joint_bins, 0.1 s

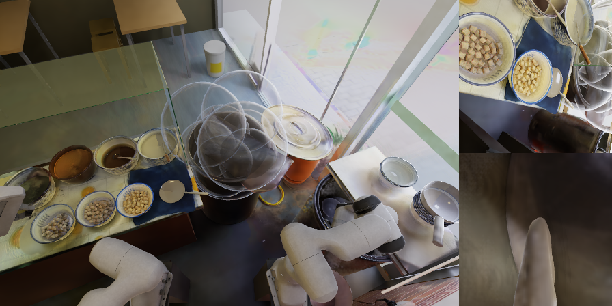R joints -71 79 13 -102 49 156 -36, 280 -627 -270, 36 44 -82, -44 -69 -57, 12. L joints 156 85 -116 -122 28 76 25, 160 654 412, 33 -58 -74, 47 -58 67, 11. Camera -154 -25 1219, 56 -2 -83, -2 -100 1

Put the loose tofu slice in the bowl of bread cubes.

126 124 130 123 131 130 125 42 128 128 128 128 128 128 128 43
